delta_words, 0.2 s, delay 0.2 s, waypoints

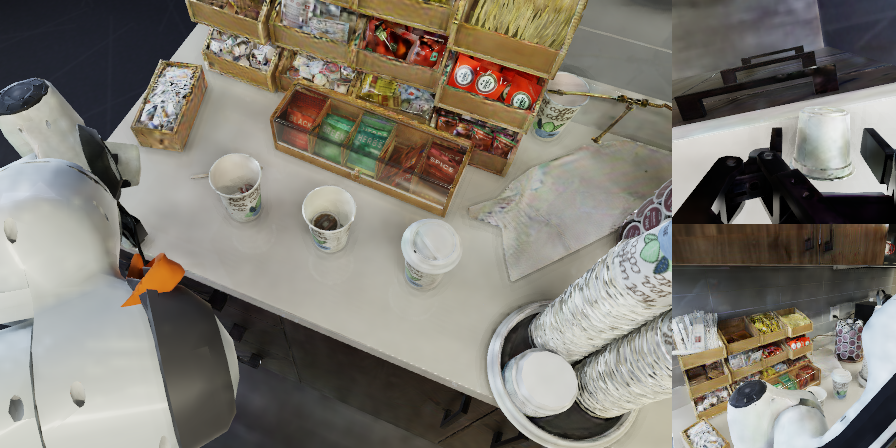R -374 812 415, 1 100 -2, -81 2 59, 62. Camera 848, 0 88 47, 100 0 0

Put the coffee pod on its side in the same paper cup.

R left 3 down 10 tipaway 1 tipleft 1 close 40
